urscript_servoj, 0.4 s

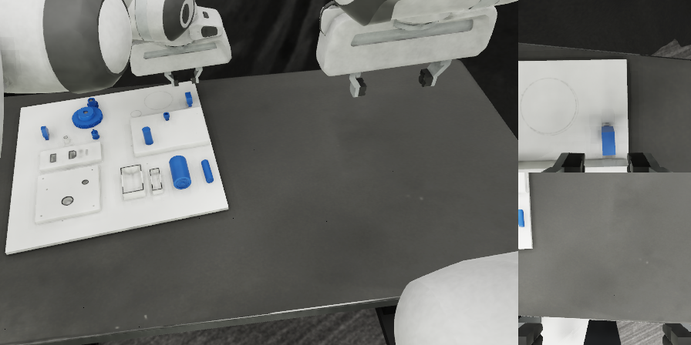R joints 0 -38 1 -158 0 120 45, 334 -242 320, 1 -2 -100, 2 -100 2, 78. L joints -16 55 -3 -75 3 130 23, 711 26 76, 1 -1 -100, 6 -100 1, 28. Camera -122 5 700, 66 -11 -75, -17 -99 0
servoj([0.0068, -0.6689, 0.0174, -2.7563, -0.0062, 2.0989, 0.7913]) # right
rq_move(0) # right
servoj([-0.2708, 0.9522, -0.0510, -1.3018, 0.0468, 2.2678, 0.3967]) # left
rq_move(165) # left

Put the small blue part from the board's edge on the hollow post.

servoj([-0.2851, 0.9918, -0.0396, -1.2742, 0.0516, 2.2687, 0.3639]) # left
rq_move(161) # left
